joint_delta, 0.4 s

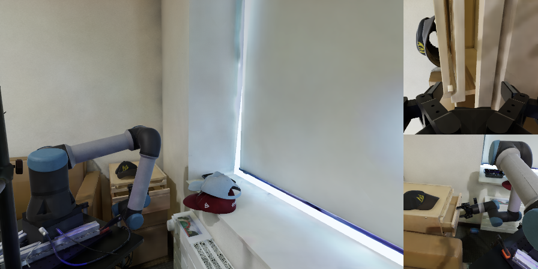R joints -204 -10 117 -207 -14 11, 531 171 -49, 44 87 -24, -12 -21 -97, 85. Camera -388 -829 530, 88 45 -13, 45 -89 2

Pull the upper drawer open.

R548382535601319499501
